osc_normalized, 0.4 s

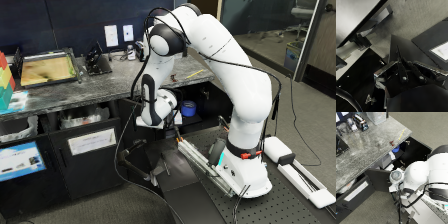R 454 224 238, 21 -12 -97, 49 87 0, 12. Camera -589 482 1097, 78 -25 -57, -30 -95 0

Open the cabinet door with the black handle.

[0.005, -0.008, -0.001, -0.002, -0.005, 0.002, 1.00]
